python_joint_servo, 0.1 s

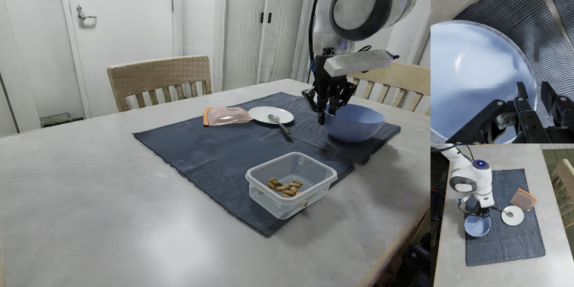R joints -6 22 -7 -133 -15 152 29, 490 -138 59, -9 -15 -98, 49 85 -17, 24. Camera 186 514 314, 67 -59 -46, -64 -77 5
arm.servo_j([-0.104, 0.379, -0.129, -2.313, -0.271, 2.647, 0.510])
arm.gripper.move(0.024)

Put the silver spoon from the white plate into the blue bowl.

arm.servo_j([-0.106, 0.366, -0.128, -2.316, -0.268, 2.636, 0.505])
arm.gripper.move(0.032)
